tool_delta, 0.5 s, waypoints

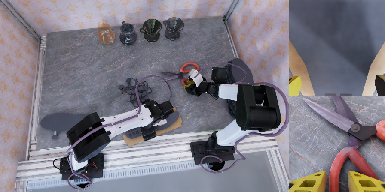R 215 864 361, -64 66 40, 58 7 81, 23. L -15 848 136, -14 99 -5, 36 0 -93, 83. Camera 878, -2 94 33, 100 2 0

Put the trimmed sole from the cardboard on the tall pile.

R522493479502498502501 L503499444501506500501
